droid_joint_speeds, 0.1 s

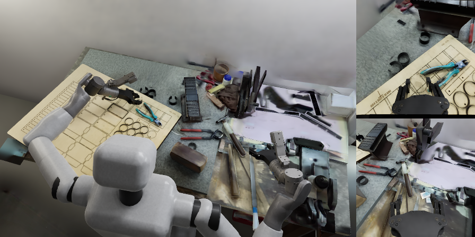R joints -26 42 58 -118 15 56 69, 365 -429 147, 75 32 -57, 39 -92 0, 72. L joints -69 52 65 -81 -47 43 -42, 569 181 73, 40 -57 -72, -82 -58 0, 43. Camera -220 -187 1194, 53 10 -84, 20 -98 0

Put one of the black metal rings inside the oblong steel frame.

[0.00, 0.00, 0.00, 0.00, 0.00, 0.00, 0.00, 0.00, 0.05, 0.19, -0.02, -0.10, -0.01, -0.03, -0.04, 1.00]
